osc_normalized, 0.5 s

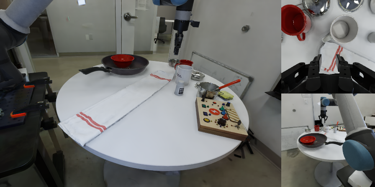R 816 30 171, 2 3 -100, -44 -90 -4, 32. Camera 368 -672 361, 29 81 -51, 95 -31 6

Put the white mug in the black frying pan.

[0.080, -0.054, 0.015, -0.022, 0.016, -0.003, 0.25]
